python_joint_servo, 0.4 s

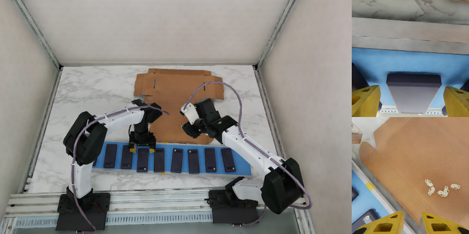R joints 31 72 51 -33 -8 -12, 277 -119 148, 43 41 -80, 69 -73 0, 15. L joints -41 115 81 -72 11 -39, 205 76 46, -32 2 -95, -2 -100 -2, 60. Camera -157 -26 977, 50 -5 -87, -3 -100 4
right.servo_j([0.539, 1.260, 0.896, -0.581, -0.143, -0.206])
right.gripper.move(0.015)
left.servo_j([-0.712, 2.008, 1.422, -1.249, 0.190, -0.683])
left.gripper.move(0.060)

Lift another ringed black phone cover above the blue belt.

right.gripper.move(0.014)
left.servo_j([-0.712, 2.009, 1.420, -1.244, 0.190, -0.683])
left.gripper.move(0.057)
